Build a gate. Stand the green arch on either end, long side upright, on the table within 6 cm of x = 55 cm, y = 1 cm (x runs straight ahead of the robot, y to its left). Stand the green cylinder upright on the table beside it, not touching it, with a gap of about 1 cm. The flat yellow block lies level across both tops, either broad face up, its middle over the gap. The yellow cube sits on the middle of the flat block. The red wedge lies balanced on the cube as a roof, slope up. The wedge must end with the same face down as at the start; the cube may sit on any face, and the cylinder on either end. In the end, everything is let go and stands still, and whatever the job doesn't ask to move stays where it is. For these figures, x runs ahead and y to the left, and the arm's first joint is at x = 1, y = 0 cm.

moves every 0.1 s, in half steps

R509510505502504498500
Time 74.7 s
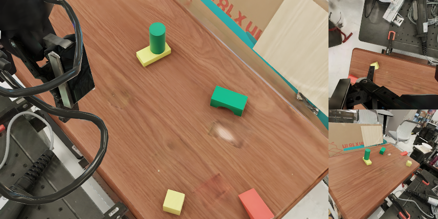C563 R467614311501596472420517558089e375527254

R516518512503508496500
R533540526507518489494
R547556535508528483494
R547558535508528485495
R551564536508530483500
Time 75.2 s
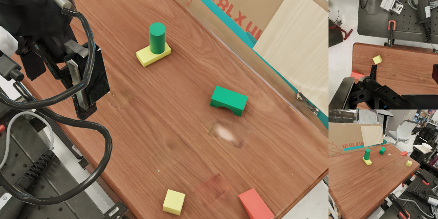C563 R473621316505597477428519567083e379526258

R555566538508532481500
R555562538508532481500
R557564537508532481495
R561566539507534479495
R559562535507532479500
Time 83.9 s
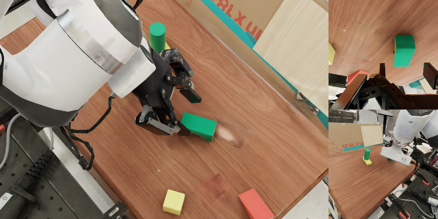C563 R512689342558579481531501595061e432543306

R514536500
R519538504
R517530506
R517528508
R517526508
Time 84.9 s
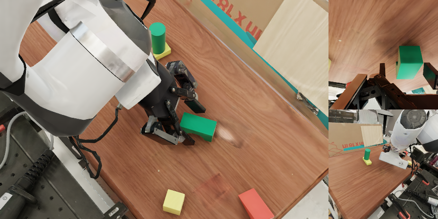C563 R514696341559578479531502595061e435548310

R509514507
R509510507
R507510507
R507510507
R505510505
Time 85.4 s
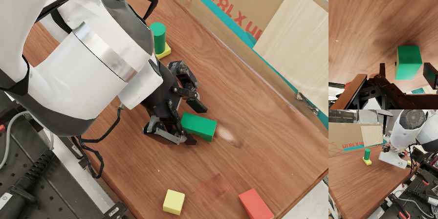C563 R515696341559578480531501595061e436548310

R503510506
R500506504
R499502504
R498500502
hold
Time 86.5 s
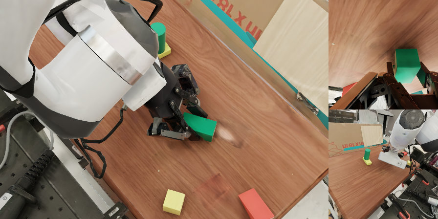C563 R515698342558579481531500595037e437549310

R500498498500500500460
R500498498500500500469
R498492498500500502471
R498486498500500504471
R494476501504498514471
R490468503505498524490
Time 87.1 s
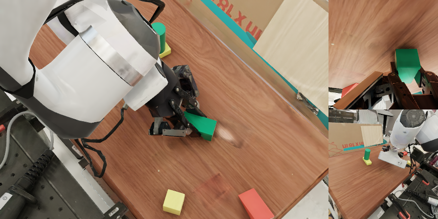C563 R515697343556581482531500595030e437549309

R486464502506496533490
R484464500507494537490
R478468499507494539490
R471474495505492542490
R467476496505492542490
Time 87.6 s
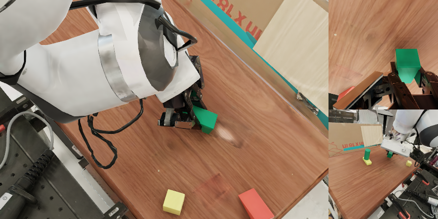C563 R514693345536593487529502596030e440546301

R466478498507492543490
R463478496508492545490
R461480493506490550490
R459482493504490552490
R460484499504490552490
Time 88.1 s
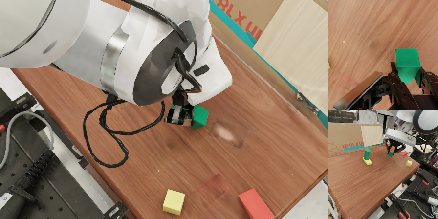C563 R510690345509600495525502597030e444545291

R462488505507490554490
R461496513509490555490
R462504517509490557490
R462510521511490559490
R463512525513490559490
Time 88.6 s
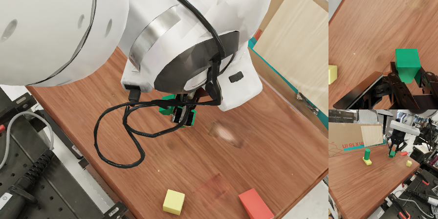C563 R505688345479598499520505598030e449548285

R463512529514492561490
R463510531514492561490
R464506533516492561490
R466504532518492560490
R466502532518492562490
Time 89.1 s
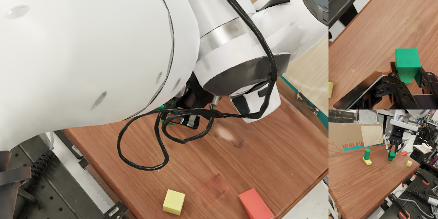C563 R499689346448586503514505599030e459559283

R466500532518492560490
R468500534518494560490
R472504534517494552490
R476508533514496545490
R481512529512496531490
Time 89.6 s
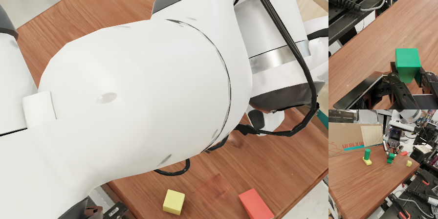C563 R496690348427568506511503599030e468574283

R485514526509496521490
R487508524506496515490
R487502522506496513490
R486500520503496512490
R486496516503496510490
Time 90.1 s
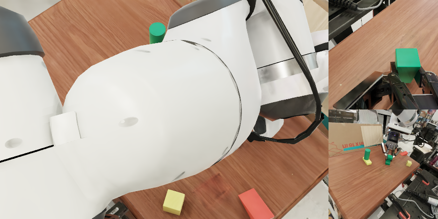C563 R496693349424564507511501599030e470580284

R484494514503496510490
R484492514503496508490
R483492512503496508490
R483492512503496508490
R483492512503496508490
R485494512503496508490
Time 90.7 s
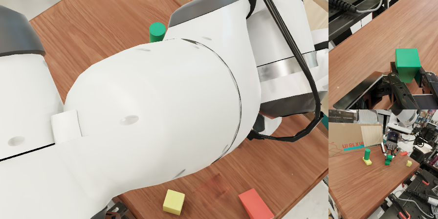C563 R495692351422563507510501599030e470581284

R491498507
hold
hold
R503502496
R502500498
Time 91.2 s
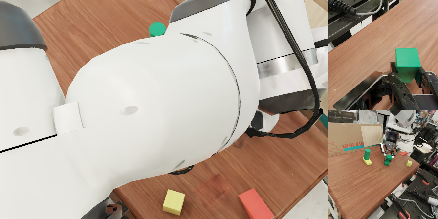C563 R494692351421561507509500600030e470582286

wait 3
R500504500
R502508502
R502510502
R502512502
R502510502500500500529
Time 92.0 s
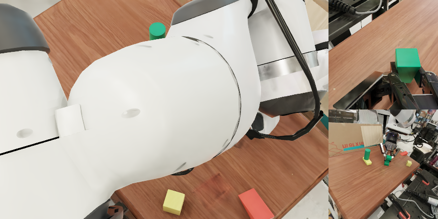C563 R494693351421561507509500600030e470583286

R502508500500500498529
R502496500500500498529
R504484500500500498522
R504460500499500494514
R502434500499500488505
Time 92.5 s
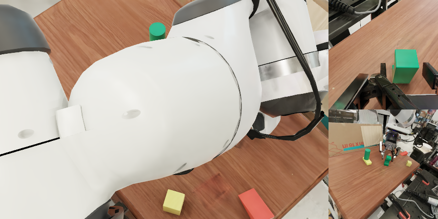C563 R495692352421561508510499600059e470581286

R500414498495500474500
R495400495494498465500
R488410501492500453500
R483424506489502447500
R476452521489504443500
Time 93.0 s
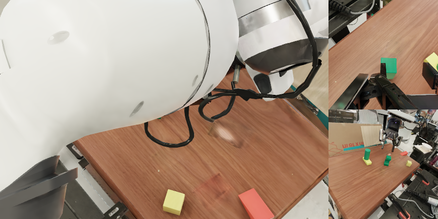C563 R498677357436576508508497600059e462565286

R474476533487504443500
R473496546487502441500
R476504551487502441500
R481506555487502441500
R487504554489504441500
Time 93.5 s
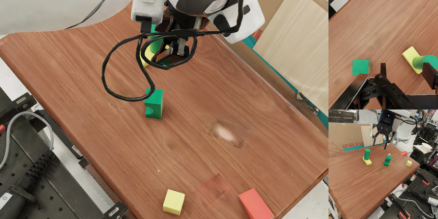C563 R496676371463593505508498600059e451552292

R494500529490504455500
R495498523491504459500
R500498518493504461500
R502498520493504461500
R498498512496502470500
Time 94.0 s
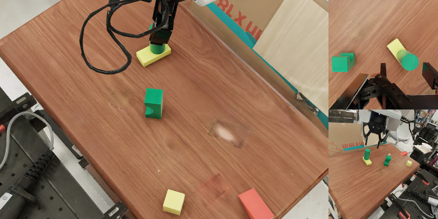C563 R496677380484599501508500600059e445548298

R493498511497502474500
R497500506497502476500
R499502506497502476500
R495502505499502478500
R492506501500502482500
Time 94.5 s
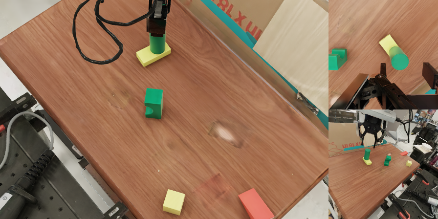C563 R496677384494600500508501600059e443548301

R492510497500502486500
R493510491501502490500
R495508491501502492500
R495510491501502492500
R493508493501502492500
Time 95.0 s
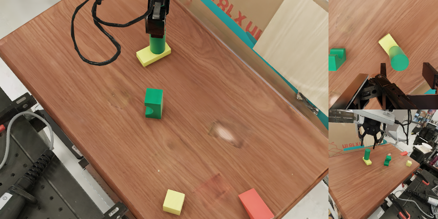C563 R497679384497600499509501600059e442548302

R491508495501502492500
R489506495501502494500
R491504495501500494500
R491504495501500494500
R491504495501500494500
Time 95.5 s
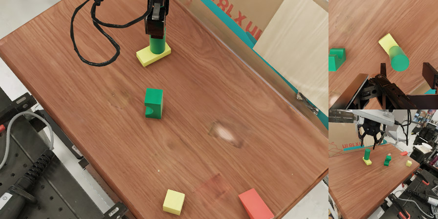C563 R496679384498600499509501600059e442548302

R491504495
R491500495
R495494495
R498492496
R500490498
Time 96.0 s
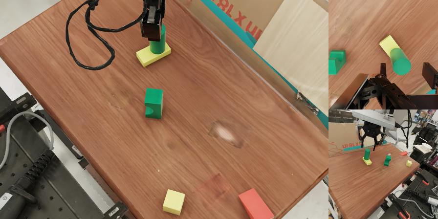C563 R495680384500600500509500600059e442547302

R500494498
hold
hold
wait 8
R502516502
R502528502
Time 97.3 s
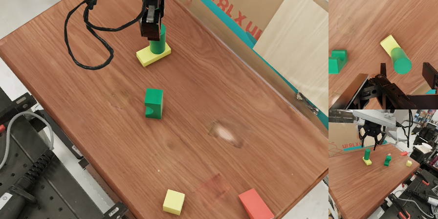C563 R495680383500600499509501600059e441547302

R504536501
R504540501
R507532505
R507526507
R507524509
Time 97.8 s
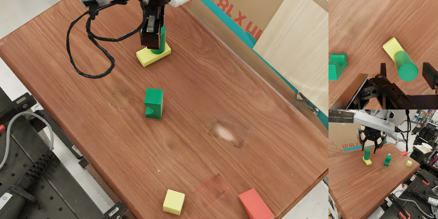C563 R495685382499600499509501600059e443549302

R507522509
R507524509
R505526511
R505520511
R507516511
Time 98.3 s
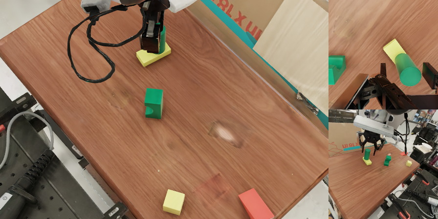C563 R495687382499600499509501600059e444550303

R507510511
R509506511
R509506511
R509506511
R507506511
R505504509
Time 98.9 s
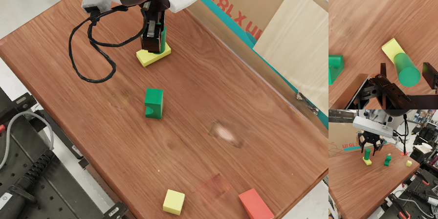C563 R495688383500600500509500600059e444551304

R505504505
R502502504
hold
hold
hold
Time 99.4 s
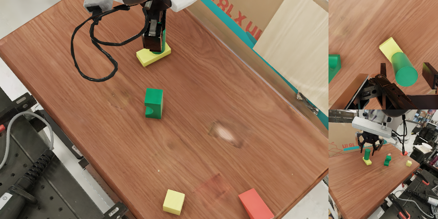C563 R496689384500600500509500600059e445552304

hold
R500498498500500500460
R500500498500500500460
R500498498500500500460
R500498498500500500460
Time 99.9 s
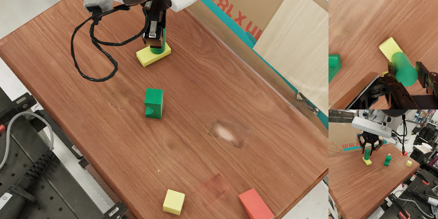C563 R496689384500600500509500600035e445552304

R500498498500500500462
R500500498500500500470
R499490494500500500470
R501480492500500500470
R508452471
R514426450
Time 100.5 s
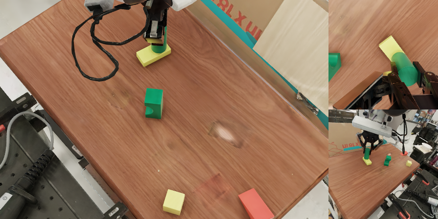C563 R497687383501600500510500600030e444550303

R520404419
R515394391
R507410380497496504490
R501434377497496504490
R492456388497496506490
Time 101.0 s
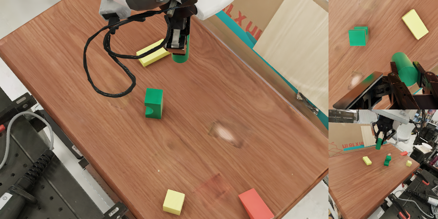C563 R506673368503600500511499599030e439542294

R489492397499496506490
R490518404499494506490
R489526425501494506490
R489544447502494504490
R490552465502496504490
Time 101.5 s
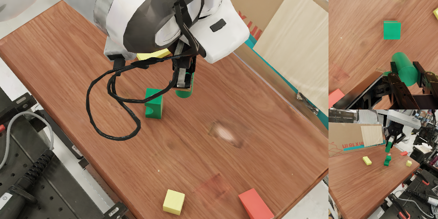C563 R507677353501600499511501599030e438540290

R489558477502496504490
R492556485502494504490
R493550489502494502490
R493544493502494500490
R493536493502494500490
